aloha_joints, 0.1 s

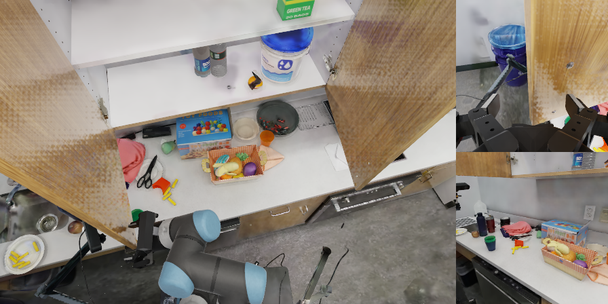R joints -207 -126 87 -30 -38 -115, 229 251 585, 17 80 -57, 98 -21 0, 85. Camera 6 17 1431, 46 -12 -88, -25 -97 0
[-3.618, -2.207, 1.520, -0.522, -0.662, -2.014, 1.00]

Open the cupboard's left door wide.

[-3.429, -2.219, 1.584, -0.786, -0.618, -1.749, 1.00]
